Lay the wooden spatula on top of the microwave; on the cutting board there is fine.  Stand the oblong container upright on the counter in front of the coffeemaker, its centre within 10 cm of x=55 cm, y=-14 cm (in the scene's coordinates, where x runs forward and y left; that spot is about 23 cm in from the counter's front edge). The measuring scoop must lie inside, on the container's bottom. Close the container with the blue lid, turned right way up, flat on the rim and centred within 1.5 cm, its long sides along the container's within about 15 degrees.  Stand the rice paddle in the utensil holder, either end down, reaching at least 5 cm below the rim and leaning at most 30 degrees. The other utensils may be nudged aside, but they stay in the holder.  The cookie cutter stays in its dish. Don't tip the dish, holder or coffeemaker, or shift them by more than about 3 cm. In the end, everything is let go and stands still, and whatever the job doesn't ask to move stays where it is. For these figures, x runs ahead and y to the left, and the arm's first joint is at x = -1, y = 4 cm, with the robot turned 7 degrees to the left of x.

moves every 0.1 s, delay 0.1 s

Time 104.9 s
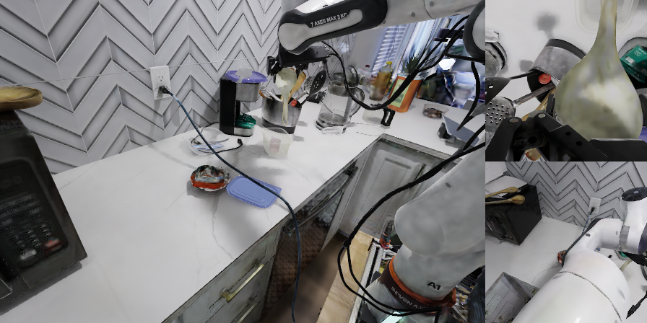C533 R541554475510587548403518487081e598497341

R507469547517516511490
R506470549517517511490
R506475553517515510490
R505480555516514509490
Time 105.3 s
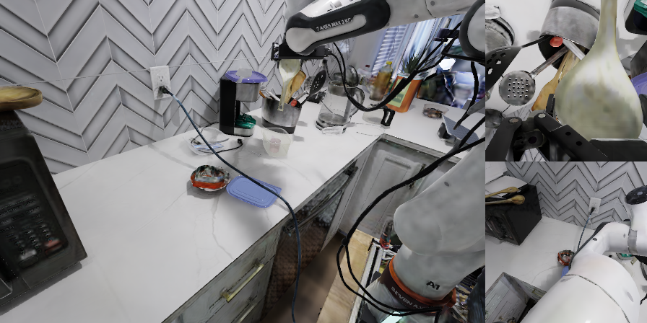C533 R545543488510577563400506508081e599497343

R504487549513510507490
R504495549511508505490
R505499547510505503490
R505501545509504502490
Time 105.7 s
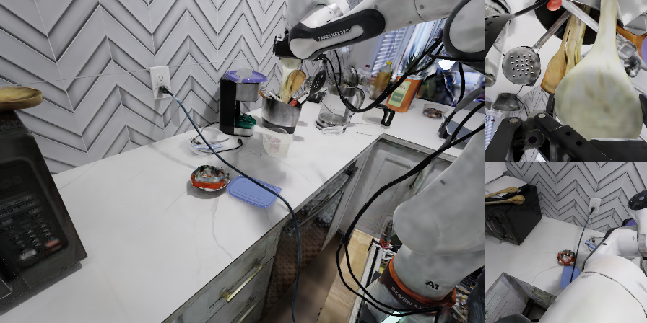C533 R547539498511569572402498518081e598498348

R503502535506503502490
R502503531504502501490
R501502528504501500490
R501502527504501500490
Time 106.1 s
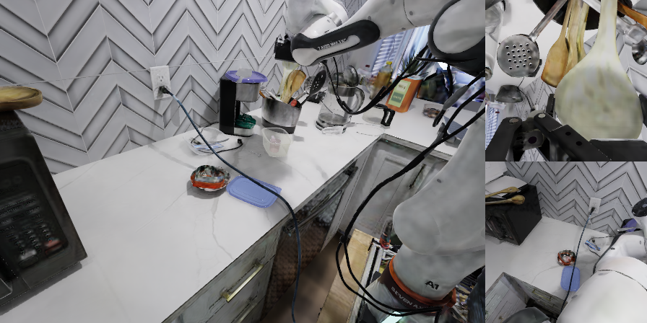C533 R550540507513564576402495520081e598500353

R501502526504501500490
R501503524503501500490
R500502522
R500502521503501500490
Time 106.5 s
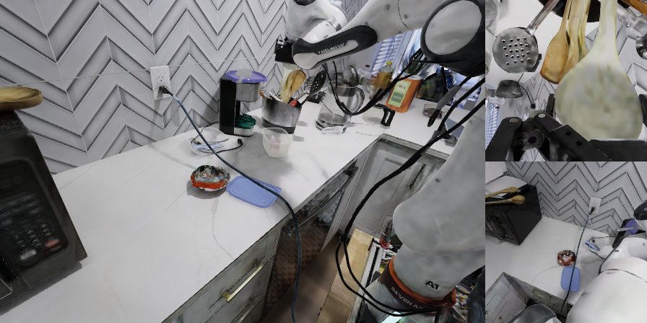C533 R551541511513561578402495521081e597501357

R500502521503500499490
R500502520503500499490
R500502517
R499501515
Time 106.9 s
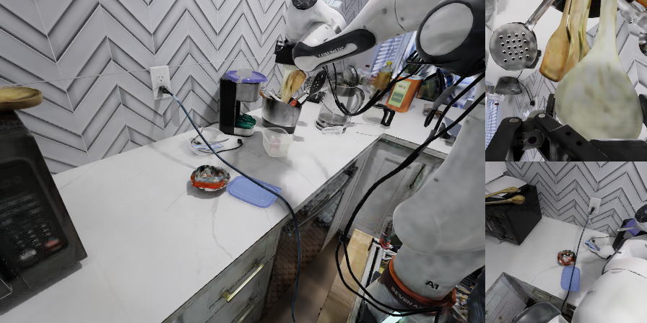C533 R551542514514559580402495520081e597502359

R498500513
R498499511
R498499511
R498500511
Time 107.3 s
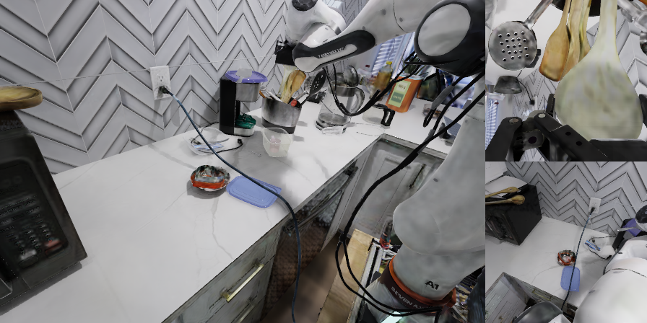C533 R551542515514559580402495520081e597502360

R498501510
R498501507
R499501504
hold
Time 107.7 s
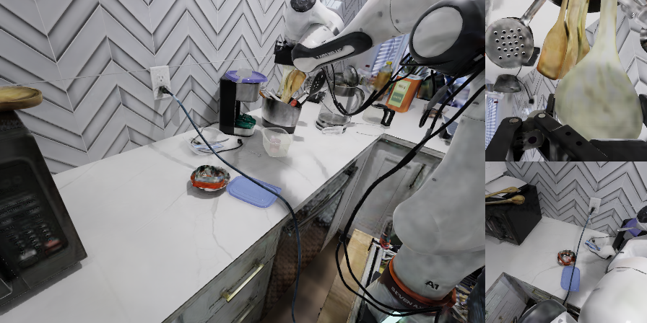C533 R551542518514558580402495520081e597503362

hold
R500499498
R501499497
R501500497
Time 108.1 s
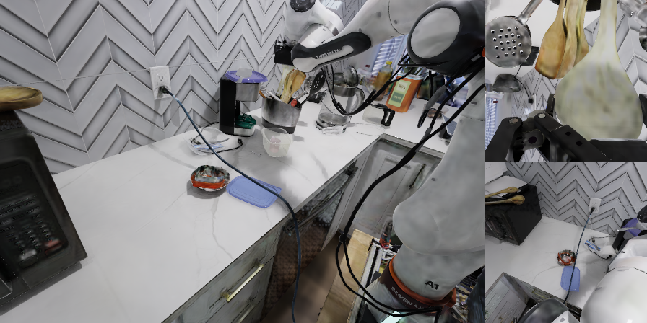C533 R551542518513558580402495520081e597503362

R502500497
R502500497
R502500497
R502500497
R501500497
R501500498
R501499498
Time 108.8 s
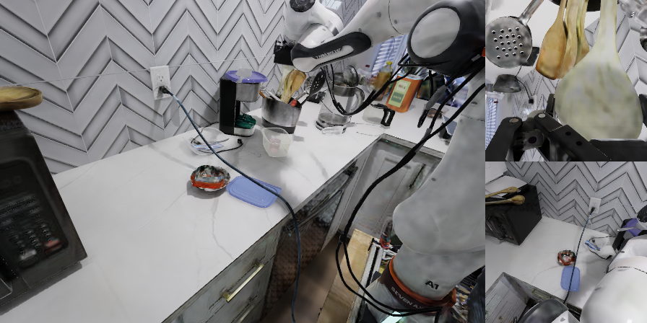C533 R551542518514558580402495520081e597503362

R501499498
R501499498
hold
R500501498
R500502498
R500502499
R500502499
